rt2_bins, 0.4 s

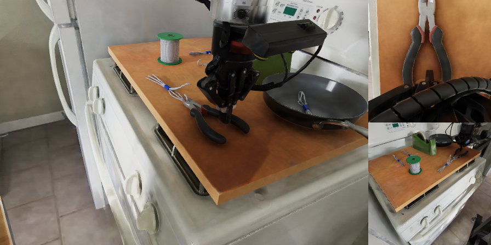R 491 -125 93, 0 -2 -100, 100 -7 0, 0. Camera 175 -368 336, 55 62 -56, 77 -64 5

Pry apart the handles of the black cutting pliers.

0 128 128 124 128 128 128 255
